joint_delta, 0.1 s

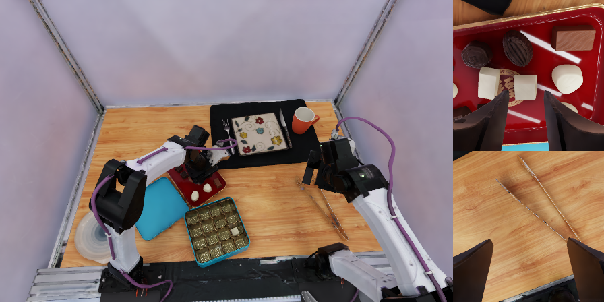R joints 11 58 59 -59 19 26, 229 -304 184, 55 -23 -80, -35 -94 3, 84. L joints -30 111 78 -41 11 34, 338 95 37, 15 -31 -94, -90 -43 -1, 39. Camera -99 23 874, 55 -3 -83, -5 -100 1

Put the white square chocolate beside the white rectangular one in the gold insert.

L502522497509496492501
